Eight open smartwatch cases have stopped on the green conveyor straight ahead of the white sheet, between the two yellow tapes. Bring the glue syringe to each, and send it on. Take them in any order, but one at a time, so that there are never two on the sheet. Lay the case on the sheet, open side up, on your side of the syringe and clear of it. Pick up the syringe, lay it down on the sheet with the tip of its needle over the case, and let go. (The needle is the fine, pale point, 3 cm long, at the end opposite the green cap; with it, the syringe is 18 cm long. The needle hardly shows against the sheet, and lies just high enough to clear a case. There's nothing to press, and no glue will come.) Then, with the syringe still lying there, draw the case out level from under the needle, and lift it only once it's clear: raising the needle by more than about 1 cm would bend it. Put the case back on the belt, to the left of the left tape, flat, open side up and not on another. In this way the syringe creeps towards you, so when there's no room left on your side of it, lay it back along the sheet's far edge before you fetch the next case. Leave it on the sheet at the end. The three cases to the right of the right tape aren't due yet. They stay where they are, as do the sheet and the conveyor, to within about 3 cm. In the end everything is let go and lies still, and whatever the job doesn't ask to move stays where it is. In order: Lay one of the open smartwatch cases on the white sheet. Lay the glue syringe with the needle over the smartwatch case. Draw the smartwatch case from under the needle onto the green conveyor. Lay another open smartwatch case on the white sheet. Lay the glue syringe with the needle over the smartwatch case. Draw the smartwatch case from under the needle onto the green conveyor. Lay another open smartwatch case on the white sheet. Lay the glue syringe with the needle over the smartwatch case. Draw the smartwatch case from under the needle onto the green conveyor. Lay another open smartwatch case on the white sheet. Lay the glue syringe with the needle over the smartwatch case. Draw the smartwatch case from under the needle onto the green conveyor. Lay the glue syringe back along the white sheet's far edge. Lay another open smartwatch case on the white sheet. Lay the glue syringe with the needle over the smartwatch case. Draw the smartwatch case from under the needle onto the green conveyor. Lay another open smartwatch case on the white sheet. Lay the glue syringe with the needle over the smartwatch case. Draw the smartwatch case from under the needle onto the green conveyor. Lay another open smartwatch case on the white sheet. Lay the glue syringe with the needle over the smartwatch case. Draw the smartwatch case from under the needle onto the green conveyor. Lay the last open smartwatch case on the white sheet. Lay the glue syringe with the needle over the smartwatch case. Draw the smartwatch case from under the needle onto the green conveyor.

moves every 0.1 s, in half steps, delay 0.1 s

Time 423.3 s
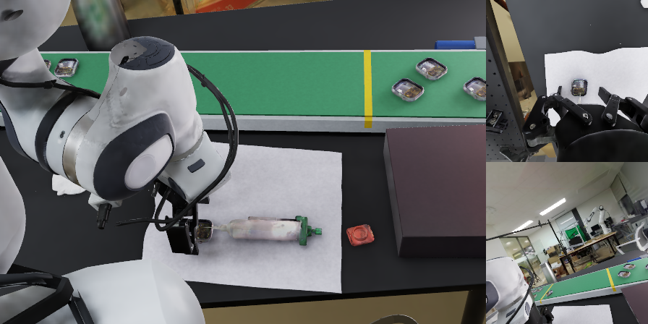C550 R462686372501600500513500599088e443523323

R499500497499498502460
R501500498499498502460
R500502500499498502460
R500502500499498502460
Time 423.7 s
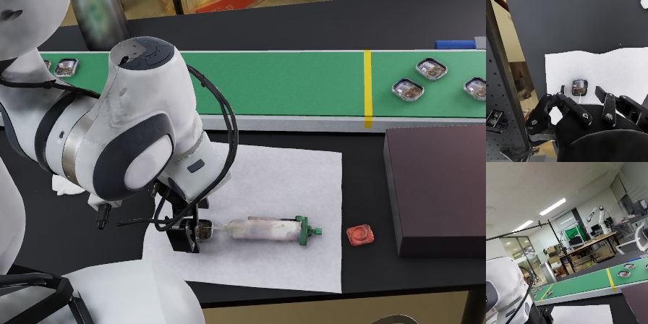C550 R462686372501600500513500599072e443523323

R500502500499498502460
R500502500499498502460
R500502500499498502460
R500502500499500502460
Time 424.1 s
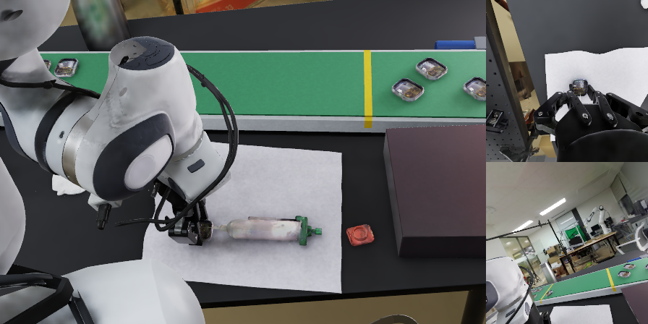C550 R462686372501600500512500599040e443523323

R500502500499500502461
R497500501499500502461
hold
hold
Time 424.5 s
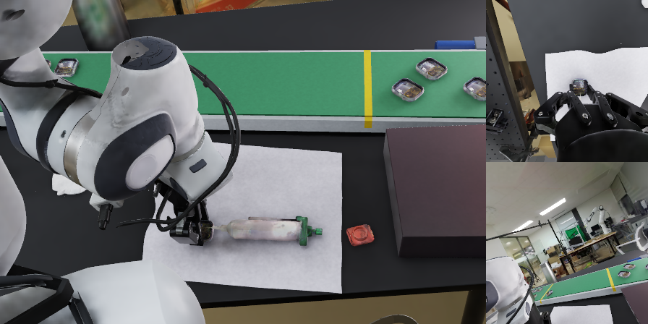C550 R463686372500600500512500599039e444523323

hold
hold
R483500503
R469498506
R448496509
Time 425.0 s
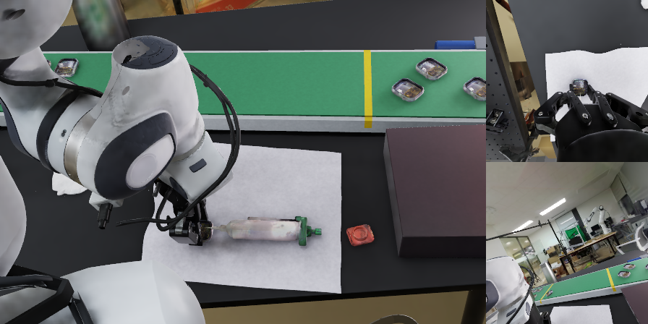C550 R462686372500600499512501599039e444523323

R432494512
R422490513
R421488514
R430470518
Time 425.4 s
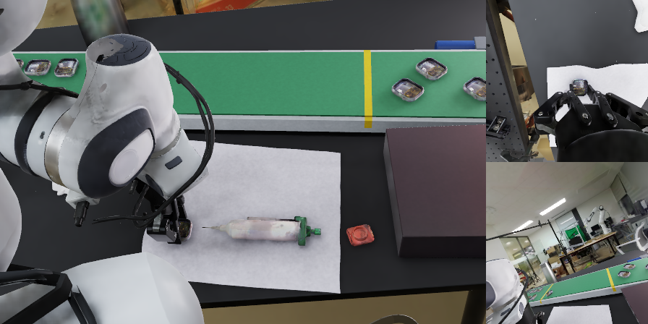C550 R453686373499600499510502599039e441523321

R439452522
R448440535502506497490
R450432546503506499490
R453440560503506499490
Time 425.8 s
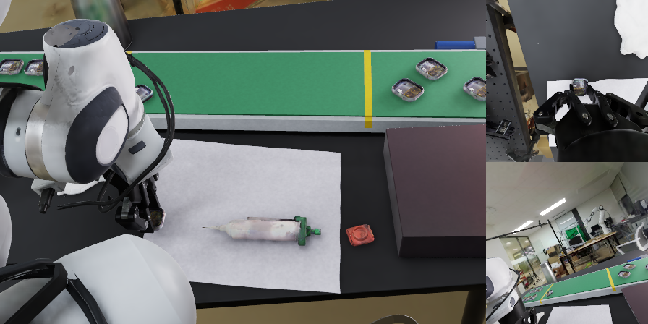C550 R443680376500600498509502600039e438521316

R458448570502506501490
R464462582503506499490
R469472590501506498490
R471478594501506496490
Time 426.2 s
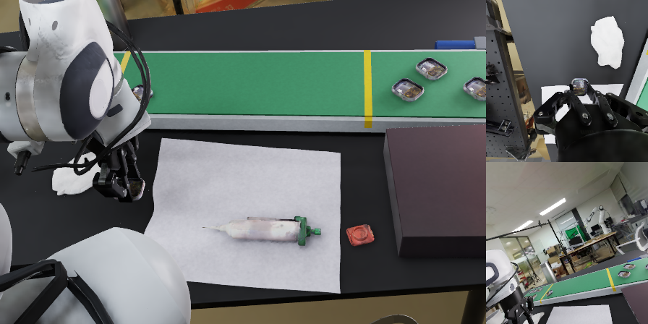C550 R437672386498600499510501600039e440519313

R471486596501504496490
R472492599500504493490
R469498600500504493490
R466502600500506493490
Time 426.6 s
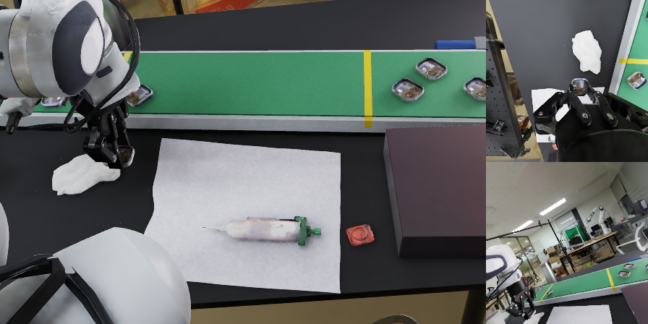C550 R433667398497600499510501600039e437520315

R464504601500506493490
R463506603499506494490
R461508604501506496490
R463512605499506497490
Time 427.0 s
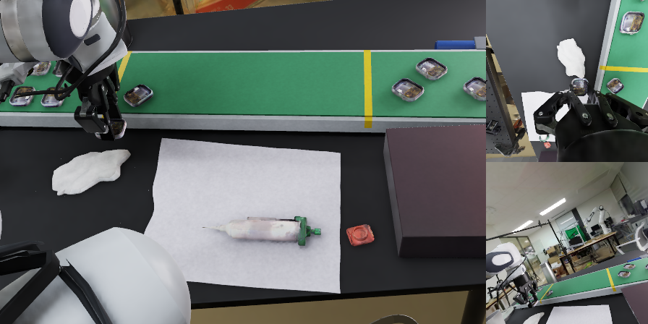C550 R428665411499600499509501600039e433524321

R463514605499506497490
R462518607499506497490
R459520608499506497490
R456522608499506497490
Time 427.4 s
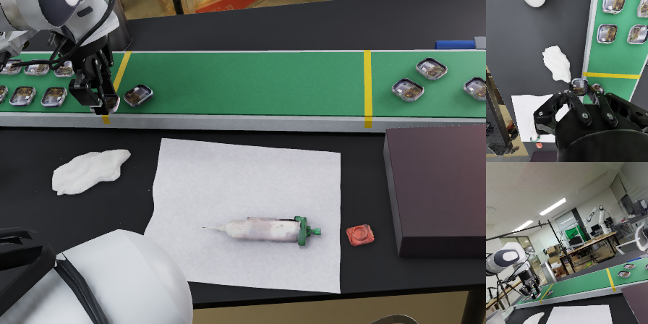C550 R424663424499600499509501600039e429529328

R455524607501506498490
R455524607501506498490
R455524607501506498490
R454524609501506498490
